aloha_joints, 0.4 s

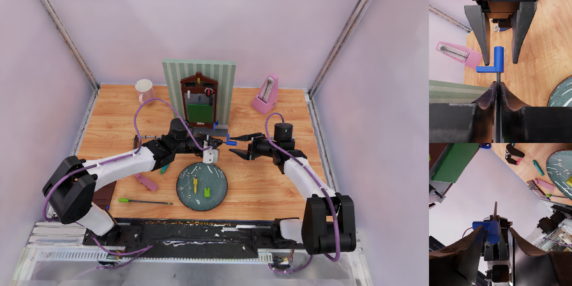R joints 5 75 41 -6 -50 100, 298 -129 196, 42 80 -43, -75 4 -66, 35. L joints -45 93 59 14 32 56, 298 -78 204, 20 -93 -30, -74 5 -67, 6. Camera -120 -49 917, 50 -1 -86, 1 -100 2
[-0.777, 1.620, 1.025, 0.249, 0.552, 0.972, 0.07, 0.089, 1.315, 0.718, -0.101, -0.873, 1.752, 0.40]

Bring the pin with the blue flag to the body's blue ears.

[-0.777, 1.620, 1.025, 0.249, 0.552, 0.972, 0.00, 0.092, 1.311, 0.709, -0.061, -0.858, 1.765, 0.42]
